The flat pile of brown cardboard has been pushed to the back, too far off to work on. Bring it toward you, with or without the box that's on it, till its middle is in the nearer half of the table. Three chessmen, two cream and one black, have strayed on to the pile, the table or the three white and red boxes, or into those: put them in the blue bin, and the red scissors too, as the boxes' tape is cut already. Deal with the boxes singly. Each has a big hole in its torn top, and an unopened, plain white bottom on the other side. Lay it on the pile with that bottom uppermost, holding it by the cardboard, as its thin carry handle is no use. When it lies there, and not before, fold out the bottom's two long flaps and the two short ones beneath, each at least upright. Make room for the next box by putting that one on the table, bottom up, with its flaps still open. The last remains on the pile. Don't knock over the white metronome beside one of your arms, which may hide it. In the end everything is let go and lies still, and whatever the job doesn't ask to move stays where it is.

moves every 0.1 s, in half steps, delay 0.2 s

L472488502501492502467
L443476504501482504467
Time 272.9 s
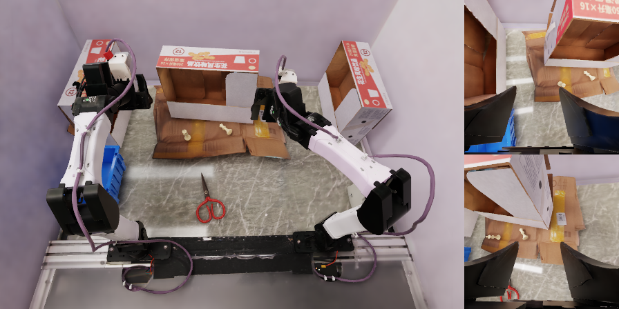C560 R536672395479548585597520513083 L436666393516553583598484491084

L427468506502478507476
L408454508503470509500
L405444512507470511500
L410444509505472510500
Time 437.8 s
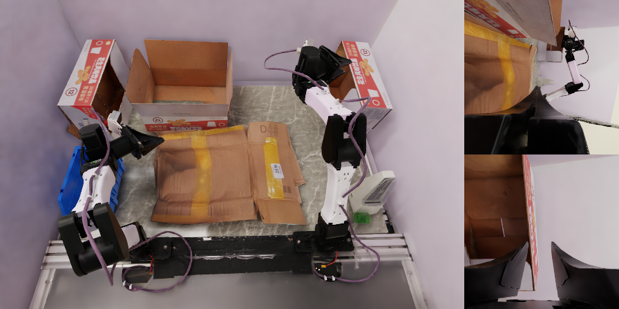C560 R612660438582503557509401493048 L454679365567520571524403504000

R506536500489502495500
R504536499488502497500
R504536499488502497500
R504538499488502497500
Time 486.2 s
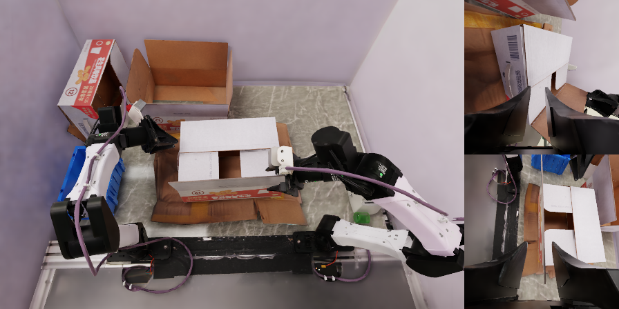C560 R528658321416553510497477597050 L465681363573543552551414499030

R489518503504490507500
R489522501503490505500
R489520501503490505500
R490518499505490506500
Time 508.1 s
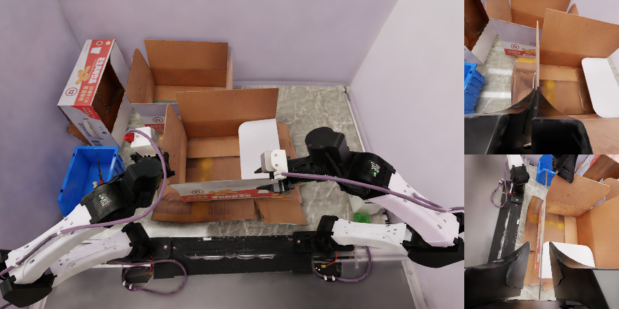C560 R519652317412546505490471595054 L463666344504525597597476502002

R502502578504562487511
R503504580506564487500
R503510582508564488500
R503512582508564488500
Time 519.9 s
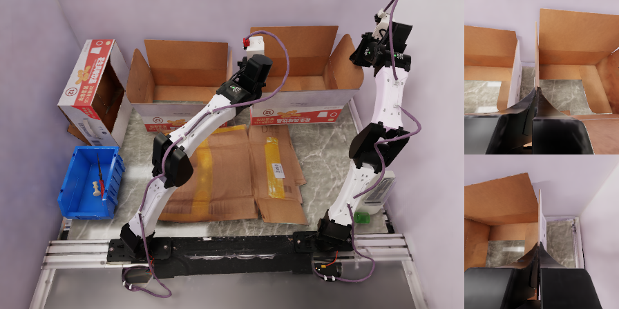C560 R615658446490547588599517502002 L527661422504524597599488499003

R493434510520500502499 L481436513515498492499
R493440508520500502499 L484440512515498492499
R496458507516500501499 L486456511511498493499
R498472506513500500499 L492468506508498494499
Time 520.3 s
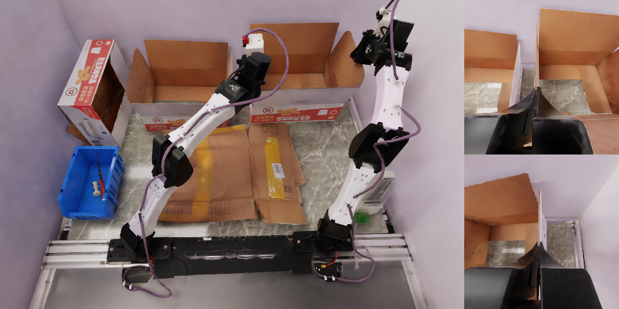C560 R614654446490544589598517503002 L526658423504522597599488499003

R499478502509500498499 L493474502506498493499
R500482500507500498499 L496482501506498495499
R499490496 L498492499
R500492494 L499494498
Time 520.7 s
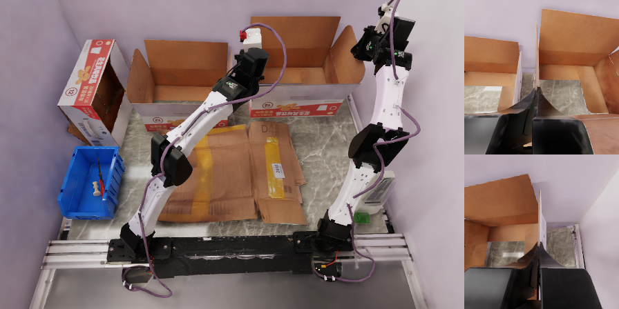C560 R614651448490539591598518503002 L525654424504519598599486498003

R500494492 L499498498
R498490491 L499498496
R498492491 L499498496
R498494491 L499498496
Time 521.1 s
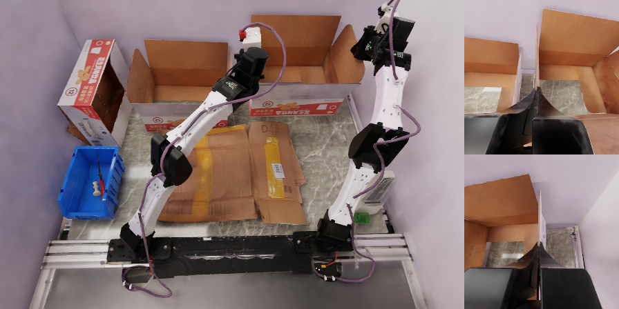C560 R614651449490538592598517504002 L525654425504518598599485498003

R498496493 L497496495
R499500496 L497494495
R499504498 L497494495
R501508498 L497496495
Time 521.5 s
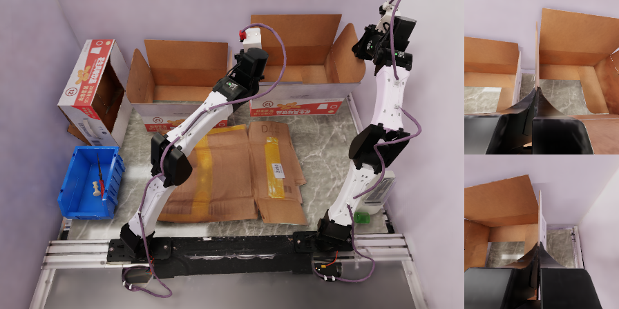C560 R614649448491537592599517503002 L525654425504518598599485498002

R500508500 L497496495
R500508500 L497496495
R500506500 L499496498
R500506500
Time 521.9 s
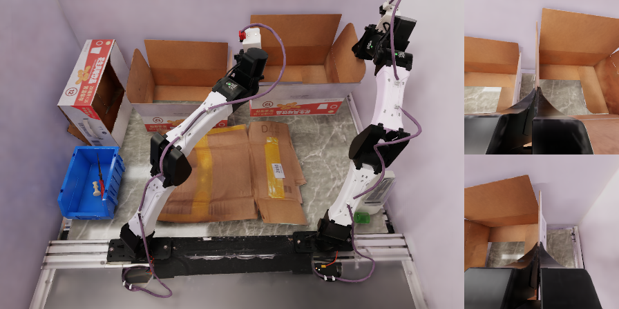C560 R614649448490537592599517503002 L525654424504518598599485498002

R500506500
R500506500
R501506498
R500504500
R500504500
hold
L500494500
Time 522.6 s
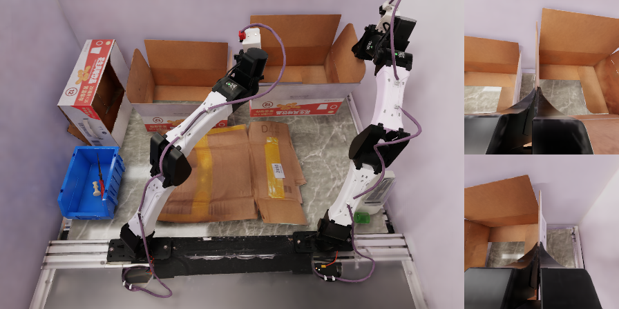C560 R614649447490538592598517503002 L525654424504518598599485499002

L500494500
L499494502
L499494502
L499494502
L499494502
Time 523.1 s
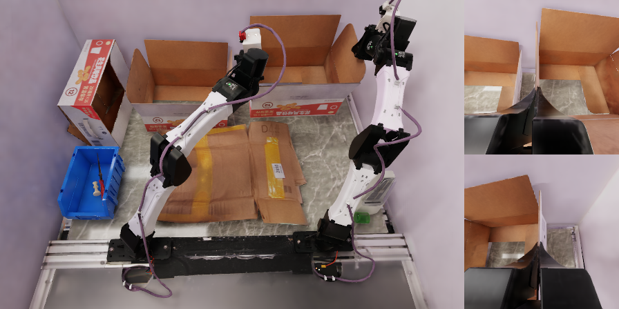C560 R614649447490538592598517503002 L525654424504518598599485499002

R508528509500500506499 L500500513501502502499
R516556517500500515499 L504504522503504505499
R515584525496500513499 L506532531498504506499
R517598528490502512499 L508576542490504505499
R514578523491504508499 L510606545485504508499
R515584527490504505499 L510626551481504507499
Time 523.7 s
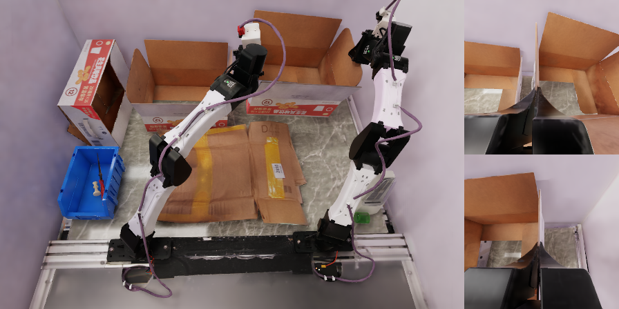C560 R614656449488539591598520504002 L524649424504515599599484498003

R512596531490504505499 L507626548480504505499
R511604534488502505499 L505626547480504503499
R510588530491502503499 L505614541483504501499
R509580528491502503499 L503608538483504501499
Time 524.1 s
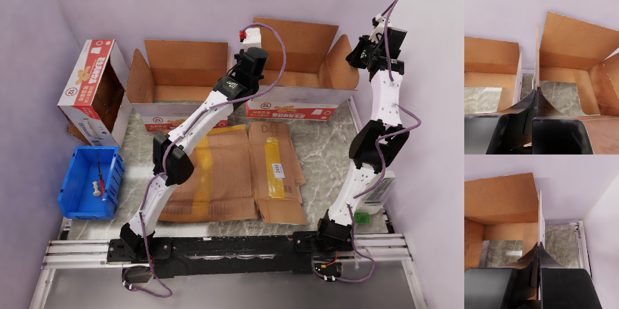C560 R614663451488542590598521503002 L525657427504519598599486499002

R508572523493502502499 L504602537485504502499
R508568521493504502499 L504600537485504502499
R506564521493504502499 L504596535485504502499
R507562519493502502499 L503596532485504502499
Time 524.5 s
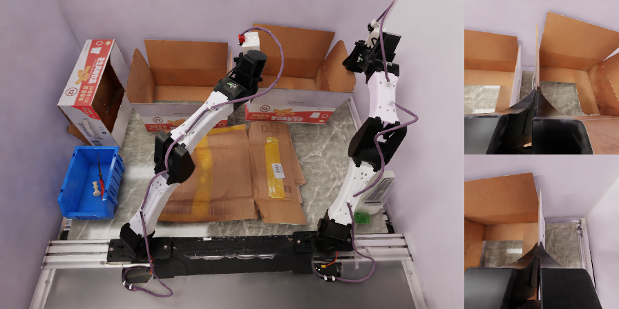C560 R615670453488545588597522502002 L525662429504522597599486500002

R507560519494502500499 L504590530485504502499
R505558518494502500499 L502586530485504502499
R505556520494502500499 L502586530485504502499
R503558520494502500499 L500586529485504500499
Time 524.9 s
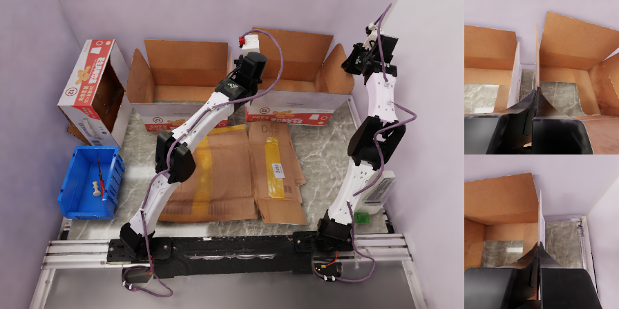C560 R615674453488547587597523502002 L525666430504524597599486500002

R503552518 L500582527487502500499
R504542516 L501574525487504500499
R505536512 L501572523489504501499
R505536512498502499519 L502570521489504501519
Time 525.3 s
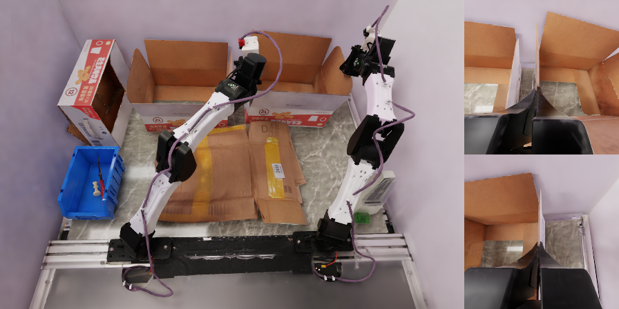C560 R615677454487548587597523501002 L525669431504526597599486500002

R505534512498502499519 L502570521489504501519
R503536511498502501517 L502570521489504501516
R493546502489500507500 L512568516490504499500
R487552496486498511500 L530564505490508497500
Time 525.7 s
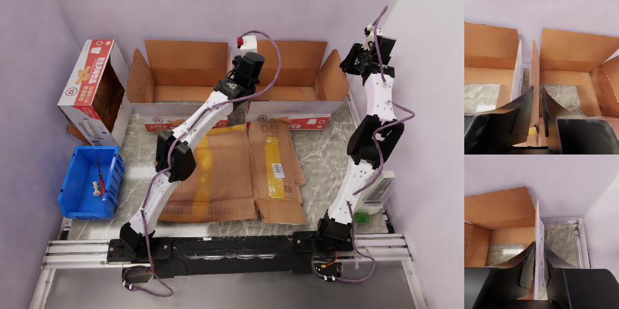C560 R617675456491545589598519500019 L522669433502526597599488501020

R483550493486496511500 L534550498492508498500
R484536491489498509500 L527524493495506494500
R485514494493498508500 L518496495500504494500
R489500495496498507500 L512482493502502494500
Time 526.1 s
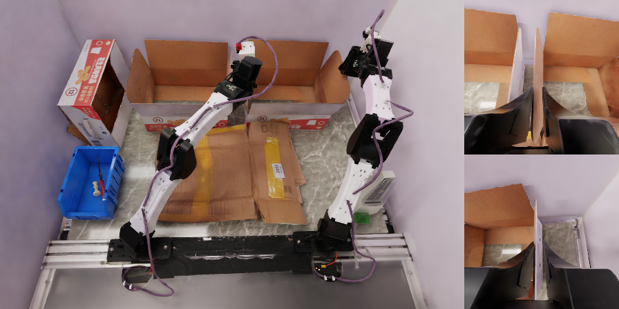C560 R618681457492548588598519499020 L522679435502531595599490501020

R489496495496498505500 L510480495
R490496497 L508482494
R492492500 L504482495
R496488501 L501490496
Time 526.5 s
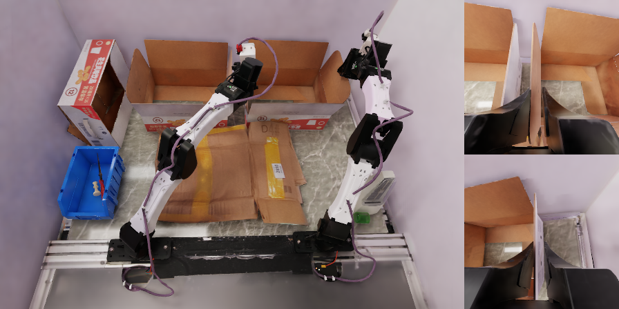C560 R617683456491550586598521498020 L523679435504532595599488500020

R499488502 L496494499
R499490502 L496494499
R499494502 L496498501
L496500501
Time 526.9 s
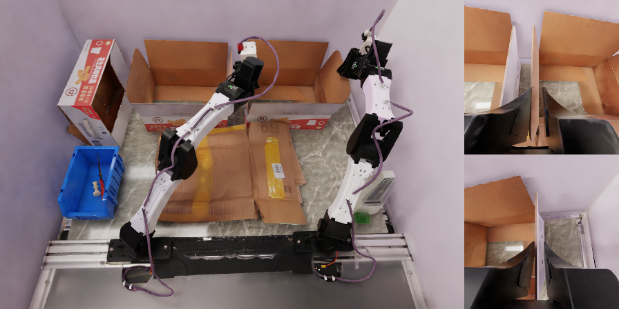C560 R617682456490550586597522499020 L524678434505531595599487499020

hold
L498502501
L498504501
L498504501
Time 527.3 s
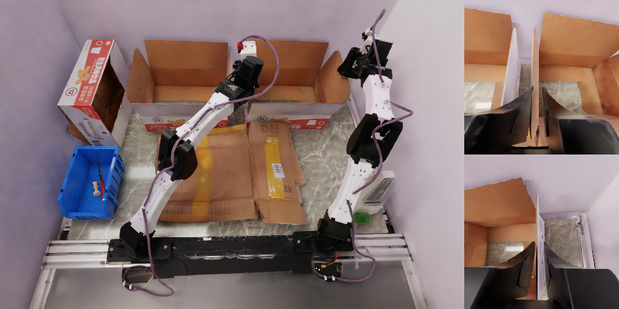C560 R617681456490550586597522499020 L524677434505531595599487499020

L498506501
L498506501
L498506501
R510460480 L493468475
R520420460 L488432449
R526384441 L481398423
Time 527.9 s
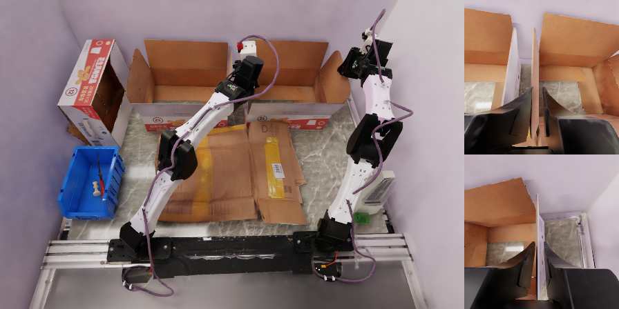C560 R617681456490550586597522499020 L524677434505531595599487499020

R530358426 L474358403
R522392433 L475364422506498493528
R492428421496496507500 L444396448503494503528
R461462411491492516500 L416442473495492515521
